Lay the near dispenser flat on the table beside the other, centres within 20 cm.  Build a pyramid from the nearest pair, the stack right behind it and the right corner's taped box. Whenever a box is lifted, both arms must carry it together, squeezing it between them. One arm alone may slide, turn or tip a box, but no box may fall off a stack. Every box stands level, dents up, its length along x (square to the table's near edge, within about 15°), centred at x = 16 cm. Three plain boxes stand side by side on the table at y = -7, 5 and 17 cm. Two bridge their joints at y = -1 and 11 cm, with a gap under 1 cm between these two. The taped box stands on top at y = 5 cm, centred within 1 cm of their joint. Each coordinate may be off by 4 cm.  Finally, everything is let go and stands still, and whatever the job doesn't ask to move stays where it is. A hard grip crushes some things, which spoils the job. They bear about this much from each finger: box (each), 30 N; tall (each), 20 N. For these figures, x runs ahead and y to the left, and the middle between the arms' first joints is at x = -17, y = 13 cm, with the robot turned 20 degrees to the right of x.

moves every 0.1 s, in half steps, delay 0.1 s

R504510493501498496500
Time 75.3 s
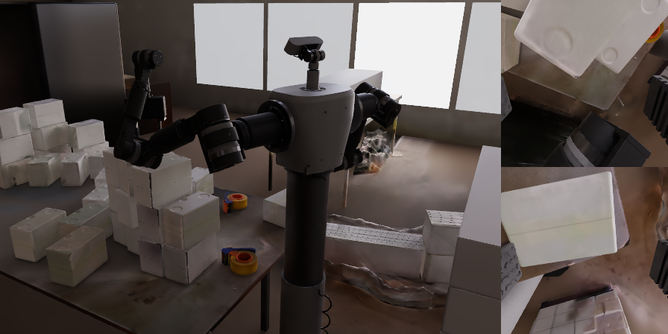C519 R557687797498600502577500564080e607670752 L404611661506600497600494495080e394613622

R506520487501496490500
R518552466501490480500
R528576448503484471500
R538588430502484473500
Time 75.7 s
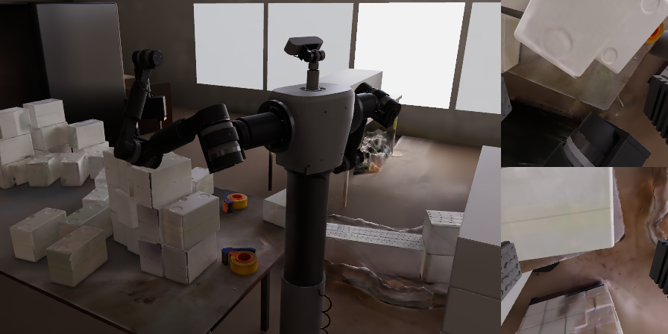C519 R560697791512599504571489570080e611673748 L404611661506600497600494495080e394613622

R544590420500486479500e564534455
R555592416487488476500e557524464
R563590422476490469500
R550580435478496476500
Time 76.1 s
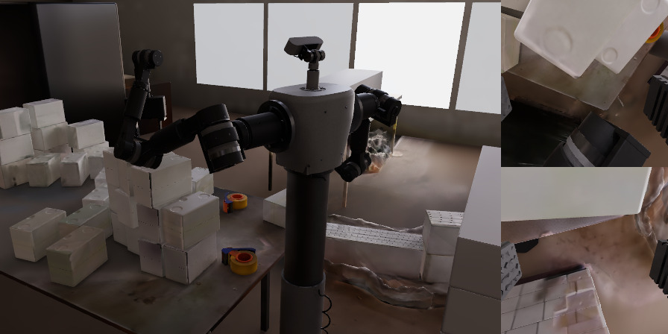C519 R571716775530595499561482577080e621678740 L404611661506600497600494495080e394613622

R536568444483500486500
R518546463490502505500
R502528476495502522500
R492522488505504538500
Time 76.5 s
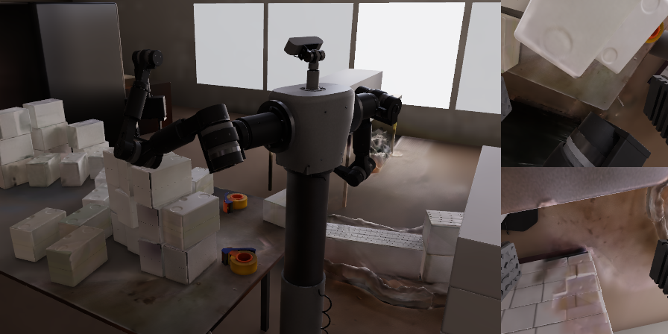C519 R575727767529595491560489579080e628682733 L404611661506600497600494495080e394613622

R484524494513506550500e587518440
R488540495516506540500e587514440
R496554499518506525500
R494548498510504516500
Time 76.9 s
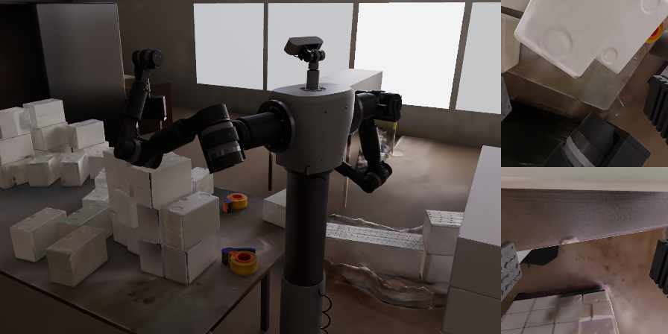C519 R570734767498600503564499577080e641684723 L404611661506600497600494495080e394613622

R501540496503502505500
R500520500
R501506498e505498507
Re504498508
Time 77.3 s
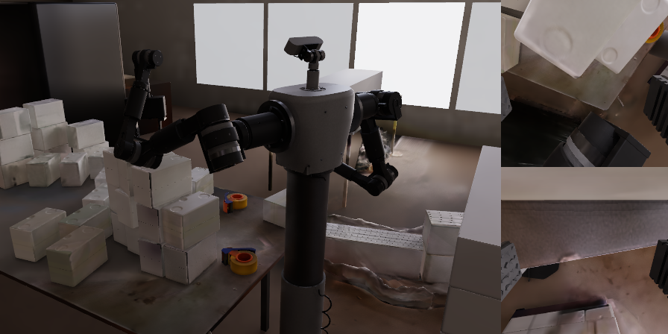C519 R570739767495600505564500577080e645685718 L404611661506600497600494495080e394613622

hold
hold
hold
R485498511
R473498522
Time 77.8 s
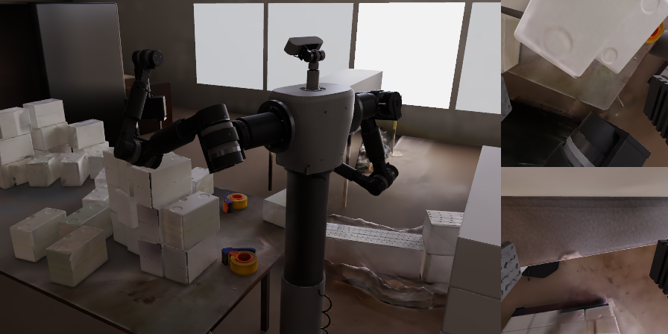C519 R570740768495600505565499576080e644685720 L404611661506600497600494495080e394613622

R462496533
R455498538
R448498543
R446496546e450490547
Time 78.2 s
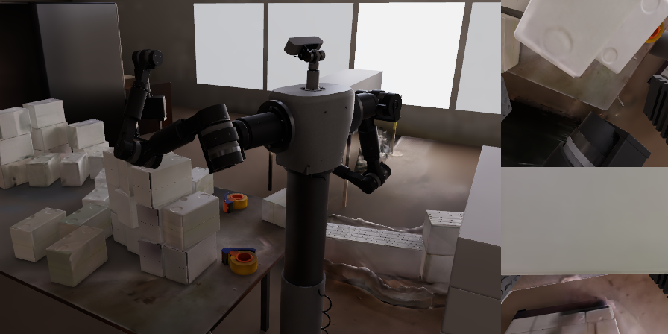C519 R562740775496600505565499576080e636684725 L404611661506600497600494495080e394613622

R443494546e449486548
R447496547
R447496544499502502500
R450494541
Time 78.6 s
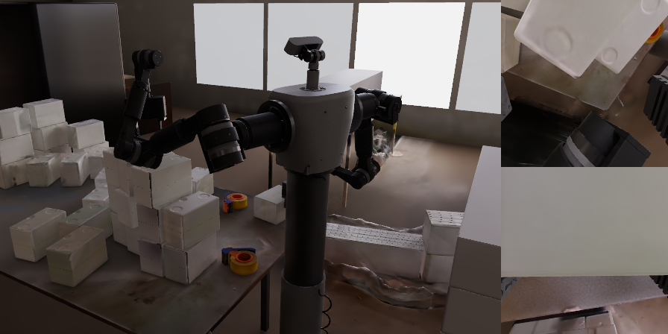C519 R551740784496600504565500576080e627682733 L404611661506600497600494495080e394613622

R471474512
R494456482502498501500
R495464444500490503500
R487478416499484504500
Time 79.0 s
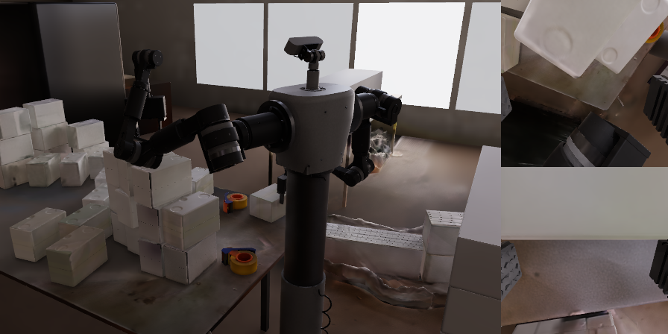C519 R548733782494600505563500578080e623681733 L404611661506600497600494495080e394613622

R470494386498478509500
R456506369498474512500
R444508364498472512500
R435504366498470512500
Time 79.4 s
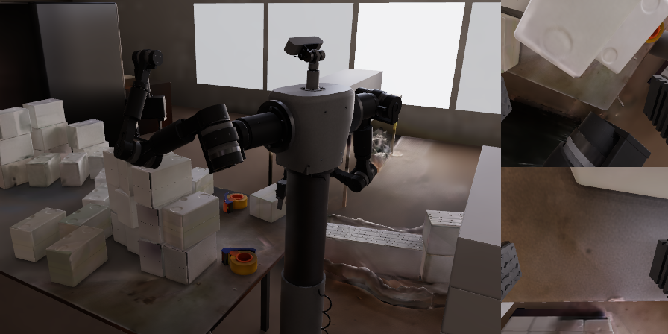C519 R539733756487599502548505588080e625684724 L404611661506600497600494495080e394613622

R428498374498470514500e491504464
R424494376500470516500e488502471
R423492377501470517495
R421492376503472518495
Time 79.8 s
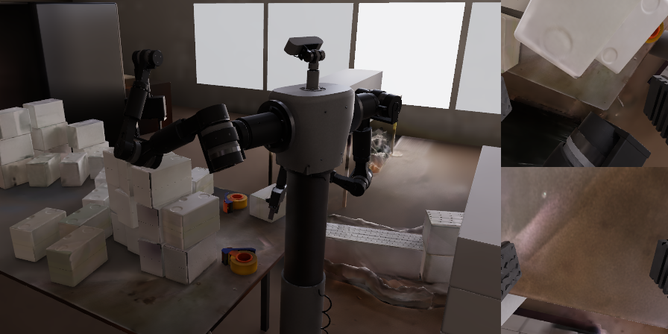C519 R523733731475597498527508596078e622685715 L404611661506600497600494495080e394613622

R424496373503472518500
R426500370503472518500
R429500370503472518495
R428496368503472521495e480498470
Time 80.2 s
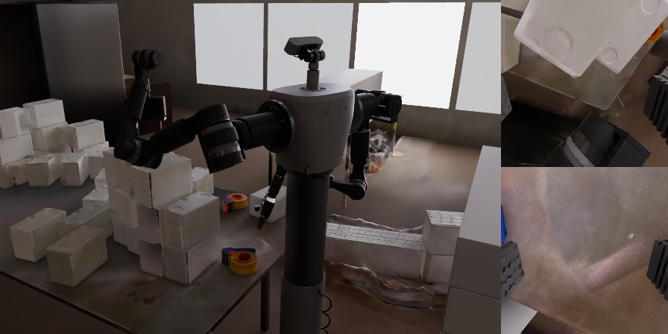C519 R507732705463593495505507600074e618685706 L404611661506600497600494495080e394613622

R430496373505470522500e479496475
R434498374506468521500
R446508400504476517500
R456516421504482514500
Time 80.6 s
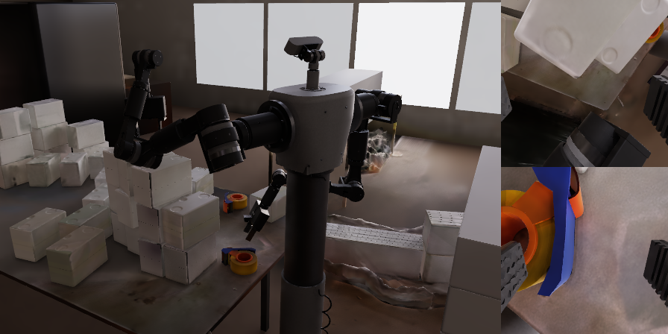C519 R493732680450586490483502599073e615685700 L404611661506600497600494495080e394613622

R476524454502488507500
R492532478500494503500
R495520493
R500506497
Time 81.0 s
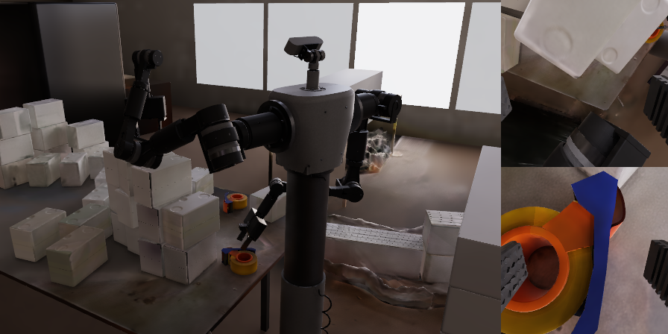C519 R490738674447584488478500598073e613685698 L404611661506600497600494495080e394613622

hold
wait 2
R507488498500504500500
R513476498501510498500
R526472493500526500500
